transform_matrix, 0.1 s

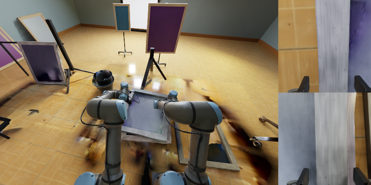R 619 -364 134, 0 1 -100, -24 -97 -1, 72. L 734 81 139, 1 0 -100, -27 -96 0, 72. Camera -59 -42 1145, 70 -2 -71, -1 -100 2
right matrix: 0.970 -0.242 -0.002 0.619 -0.242 -0.970 0.008 -0.364 -0.004 -0.007 -1.000 0.134; gripper: 0.072
left matrix: 0.963 -0.268 0.008 0.734 -0.268 -0.963 -0.004 0.081 0.009 0.002 -1.000 0.139; gripper: 0.072

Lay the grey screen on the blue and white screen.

right matrix: 0.970 -0.242 -0.005 0.617 -0.242 -0.970 0.010 -0.363 -0.007 -0.009 -1.000 0.121; gripper: 0.071
left matrix: 0.963 -0.271 0.002 0.732 -0.271 -0.963 -0.004 0.080 0.003 0.003 -1.000 0.125; gripper: 0.071
